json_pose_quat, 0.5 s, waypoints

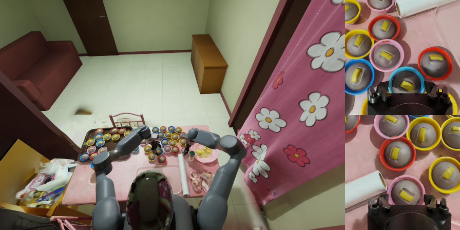R 550 -195 21, 6 16 -99, 93 -37 0, 71. L 556 39 26, -10 -33 -94, -95 32 -1, 74. Camera -81 -64 1206, 67 -2 -74, -5 -100 -2
{"right": {"position": [0.550, -0.195, 0.021], "rotation": [0.047, -0.824, -0.560, -0.069], "gripper": 0.071}, "left": {"position": [0.556, 0.039, 0.026], "rotation": [0.139, 0.575, -0.799, 0.105], "gripper": 0.074}}

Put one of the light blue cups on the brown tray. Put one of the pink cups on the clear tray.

{"right": {"position": [0.550, -0.195, 0.046], "rotation": [0.050, -0.824, -0.561, -0.069], "gripper": 0.068}, "left": {"position": [0.556, 0.039, 0.051], "rotation": [0.141, 0.575, -0.800, 0.103], "gripper": 0.071}}
